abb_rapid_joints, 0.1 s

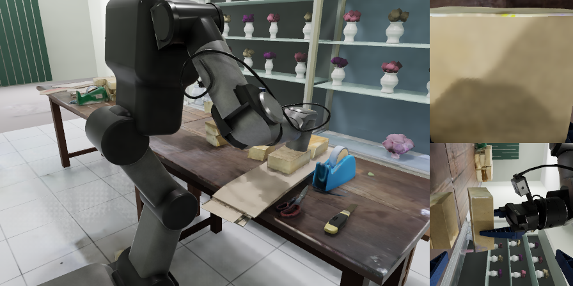R joints -9 -45 18 -90 43 -69 -104, 308 -70 236, 8 100 0, 0 0 100, 100. L joints -68 66 -61 -99 -86 -72 43, 396 174 185, 0 -25 -97, -2 97 -25, 89. Camera -419 -903 514, 54 77 -36, 82 -57 0
T_ROB_R: MoveAbsJ [-9.3,-45.0,17.9,-90.3,43.1,-69.3,-103.6], vmax, fine, tool0;
T_ROB_R: g_MoveTo 99.9;
T_ROB_L: MoveAbsJ [-67.9,66.3,-61.4,-99.3,-86.5,-71.8,42.9], vmax, fine, tool0;
T_ROB_L: g_MoveTo 88.7;

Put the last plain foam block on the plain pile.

T_ROB_R: g_MoveTo 100.9;
T_ROB_L: MoveAbsJ [-73.3,59.8,-67.5,-95.9,-95.0,-78.2,37.9], vmax, fine, tool0;
T_ROB_L: g_MoveTo 86.1;
